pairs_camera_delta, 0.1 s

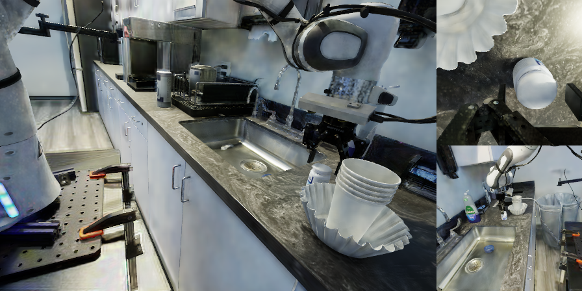R 268 53 538, -11 91 39, -64 -37 68, 67. Camera 300, 11 -91 -40

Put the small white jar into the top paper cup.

position x=-2 y=-1 z=+0 rotation rx=+0.2 ry=+0.1 rz=-0.2 grip=+1
